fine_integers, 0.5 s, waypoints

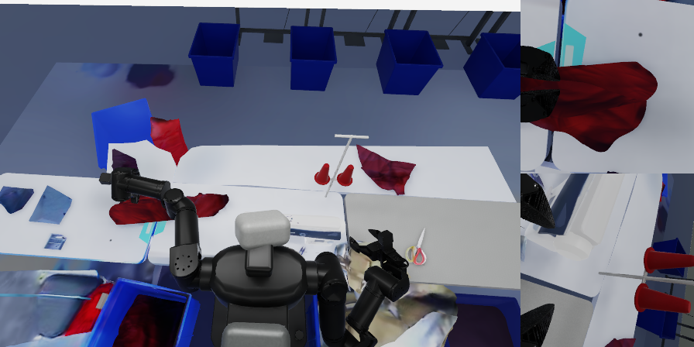R 270 -451 236, 76 28 -58, 37 -93 3, 92. L 427 647 191, -2 21 -98, 100 2 -2, 9. Camera -192 -12 1464, 53 2 -85, 3 -100 0
26976,-45100,23600,-26219,-5231,-13544,9240,42731,64713,19070,-20751,-21224,-2086,935

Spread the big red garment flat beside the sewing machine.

26976,-45100,23600,-26219,-5231,-13544,9240,34016,64625,21521,-20633,-21228,-2163,0
